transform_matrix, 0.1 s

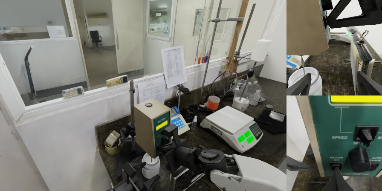R 526 -11 247, 67 55 -50, 64 -77 1, 0. L 488 36 177, 63 -77 0, -77 -63 0, 67. Base. Camera 150 59 690, 88 0 -48, 0 -100 0
right matrix: 0.379 0.637 0.671 0.526 0.321 -0.771 0.550 -0.011 0.868 0.007 -0.497 0.247; gripper: 0.000
left matrix: 0.003 -0.774 0.633 0.488 0.004 -0.633 -0.774 0.036 1.000 0.005 0.001 0.177; gripper: 0.067
base: 0.000 0.000 0.000

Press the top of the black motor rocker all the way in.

right matrix: 0.369 0.638 0.676 0.530 0.309 -0.770 0.559 -0.008 0.877 0.002 -0.481 0.258
left matrix: 0.003 -0.775 0.632 0.488 0.004 -0.632 -0.775 0.036 1.000 0.005 0.001 0.177; gripper: 0.068
